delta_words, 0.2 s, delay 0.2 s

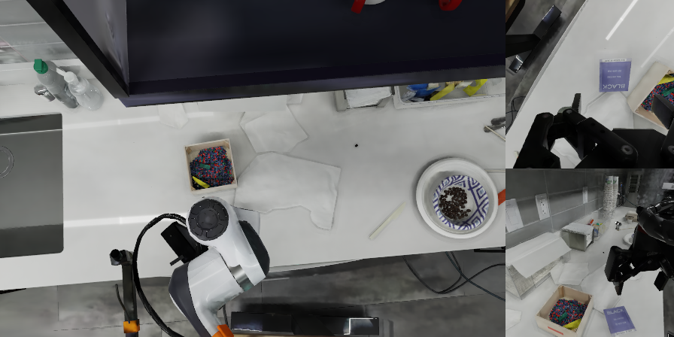R -71 1102 55, 1 100 1, -64 -1 77, 88. Camera 1296, 0 98 18, 100 0 0

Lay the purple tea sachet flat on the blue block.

R right 9 up 2 near 15 tipnear 1 ccw 1 open 1
